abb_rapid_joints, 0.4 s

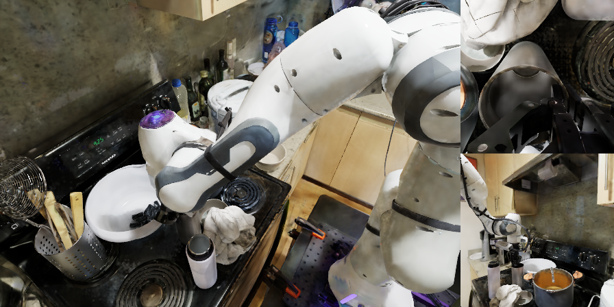R joints 12 6 7 -132 3 139 6, 496 171 156, 0 0 -100, -14 99 0, 5. Camera 158 415 806, 38 -59 -71, -84 -55 0
MoveAbsJ [11.9,6.2,6.5,-132.1,2.7,139.0,6.2], vmax, fine, tool0;
g_MoveTo 5.5;

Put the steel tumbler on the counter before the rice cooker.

MoveAbsJ [13.0,-2.6,6.8,-130.0,3.3,128.2,7.6], vmax, fine, tool0;
g_MoveTo 0.0;
